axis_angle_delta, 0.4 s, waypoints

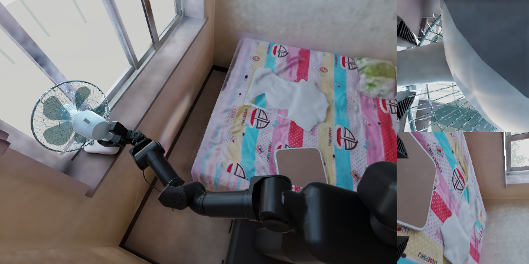R 314 -219 196, 75 61 -26, 63 -78 -1, 94. L 121 1025 377, -7 98 -18, 99 9 10, 63. Camera -152 385 1164, 47 20 -86, 32 -95 -4

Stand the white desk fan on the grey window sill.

right position: 0.0 0.0 0.0; gripper: 9.4
left position: -0.3 1.2 1.1; rotation: 0.81 0.50 0.31 1.5; gripper: 2.3
